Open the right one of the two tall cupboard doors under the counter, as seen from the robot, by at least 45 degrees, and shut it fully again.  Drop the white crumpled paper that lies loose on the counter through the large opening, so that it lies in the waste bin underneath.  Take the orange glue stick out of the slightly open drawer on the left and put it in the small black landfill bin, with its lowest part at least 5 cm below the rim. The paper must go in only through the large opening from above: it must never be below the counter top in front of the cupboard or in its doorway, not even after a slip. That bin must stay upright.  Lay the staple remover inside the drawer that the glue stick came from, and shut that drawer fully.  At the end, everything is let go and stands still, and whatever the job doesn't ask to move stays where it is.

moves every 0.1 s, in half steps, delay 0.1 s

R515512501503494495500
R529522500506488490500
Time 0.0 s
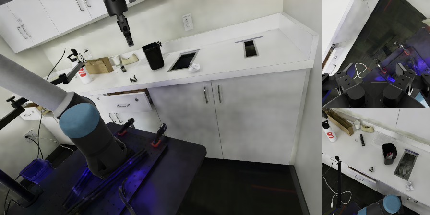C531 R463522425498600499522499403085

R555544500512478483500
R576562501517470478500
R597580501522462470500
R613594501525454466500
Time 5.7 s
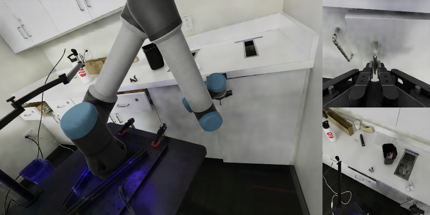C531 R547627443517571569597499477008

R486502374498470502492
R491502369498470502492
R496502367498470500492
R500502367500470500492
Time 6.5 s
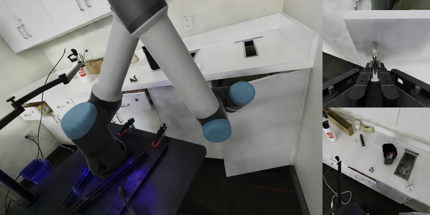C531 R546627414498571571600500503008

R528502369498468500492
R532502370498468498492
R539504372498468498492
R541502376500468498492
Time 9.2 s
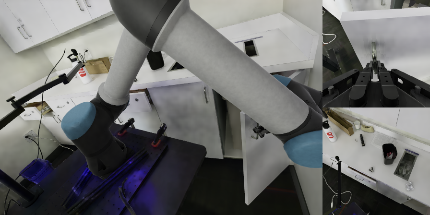C531 R561627373471571564591501540008

R470504556500512498516
R458504577500516500516
R450504597502522500513
R447500609502526500500
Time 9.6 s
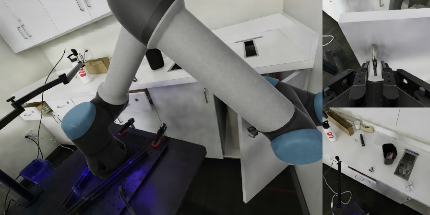C531 R557628379475571565593500536024

R446498623502532500500
R446496633500534500500
R450496641500538500500
R453496646500538500500
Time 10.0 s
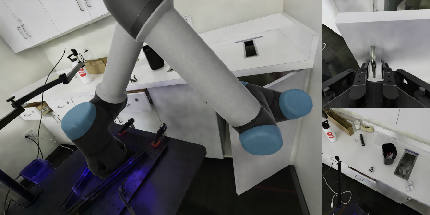C531 R551628394484571568597500523024

R460494651500540500500
R465494654502540498500
R474494656502540498500
R478492657502538498500
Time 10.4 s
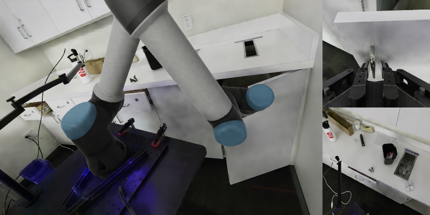C531 R547628412496572570600500507024

R486494657502538500500
R493496658502538500500
R501496656502538502500
R506496652502538500500
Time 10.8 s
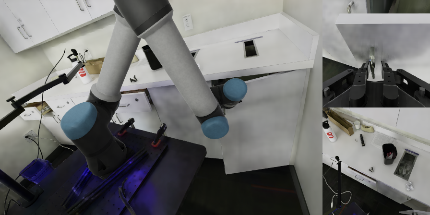C531 R547628430507571570600499491024

R511498639502536500500
R515498628502534500500
R517498609502530500500
R517498594502526500500
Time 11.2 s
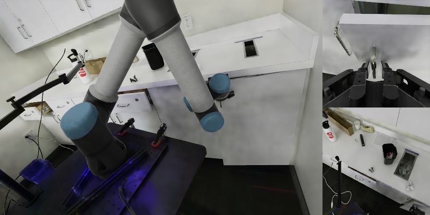C531 R548628447517571568597499476024

R516498572500520500500
R515498556500514500500
R510498537500510500500
R507500521
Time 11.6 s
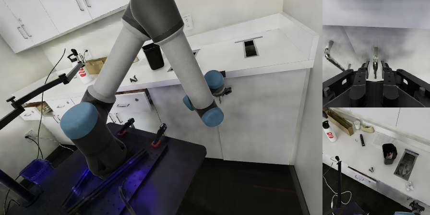C531 R550627455523571567595499468024

R503500512
R501500506
R499500504
R499500504
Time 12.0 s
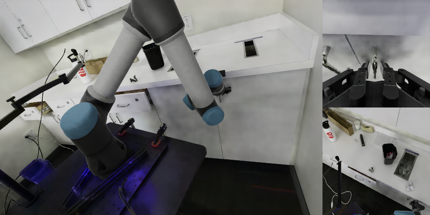C531 R551627456524571566594499467024

R499500504
R499498504
R497498505
R497498503
R497498503
R497498503
R497498503
R491484490500498500506
R486468476500498500506
R475436461496496501517
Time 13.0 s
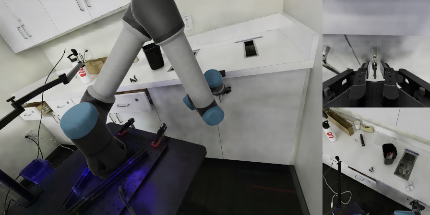C531 R550627456524571566594499467024

R465408446492494500517
R452380451482488502525
R442358460474482502522
R434348470467478501527
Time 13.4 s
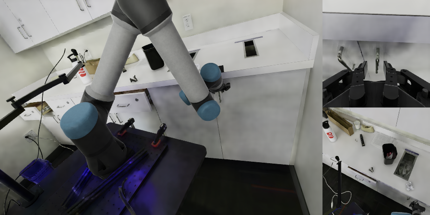C531 R547616450521574564595498470040

R429342477464476502522
R426342490460474503526
R424342501458472503520
R425348523453470502522
